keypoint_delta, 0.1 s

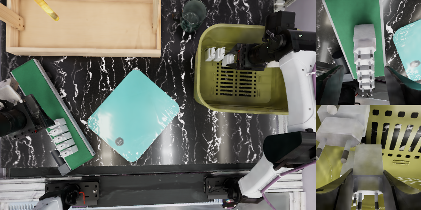R 295 662 176, -6 99 10, -2 10 -100, 36. L -339 585 -55, -1 99 12, 92 -4 40, 56. Camera 741, 4 100 1, 100 -4 0

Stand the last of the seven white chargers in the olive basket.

R506496509497499495495498518
